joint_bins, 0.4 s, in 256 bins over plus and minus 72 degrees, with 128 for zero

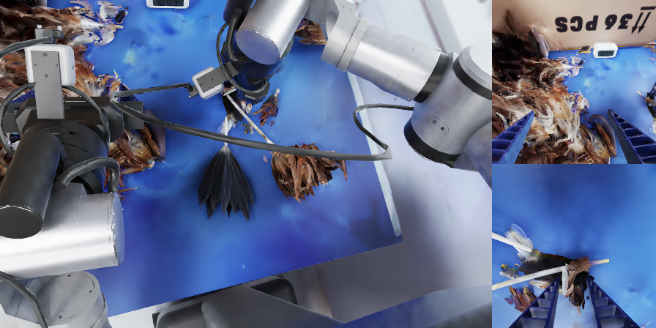R joints -77 -19 65 -51 -67 75 -147, 471 -55 23, 5 6 -100, 96 26 6, 38. L joints -8 9 7 -138 15 84 92, 437 215 185, 80 -14 -59, -16 -99 1, 103. Camera 182 160 711, 17 -27 -95, -26 -94 22

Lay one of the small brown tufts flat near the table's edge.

125 126 136 126 121 124 129 0 128 128 128 128 128 128 128 255
